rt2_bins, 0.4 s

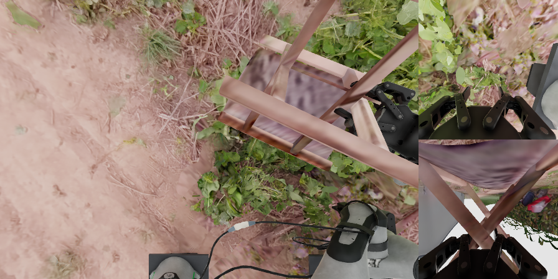R 576 -110 595, 53 84 0, -84 53 0, 55. L 218 -299 153, 2 6 -100, -99 -10 -3, 76. Camera 487 145 1055, 3 3 -100, -1 -100 -3

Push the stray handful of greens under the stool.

0 128 128 128 128 128 128 210 128 104 112 134 127 113 38
